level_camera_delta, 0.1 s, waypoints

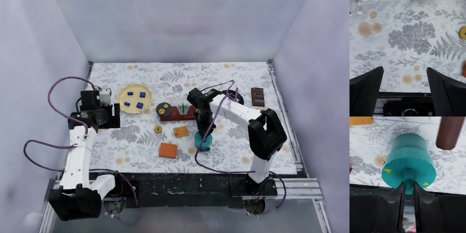R 120 879 401, -1 100 1, 99 1 15, 12. L -295 775 416, 0 82 57, 100 0 0, 68. Camera 968, -2 87 50, 100 2 0

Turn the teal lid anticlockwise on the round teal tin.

R496468506504489502488 L500501500500500500501
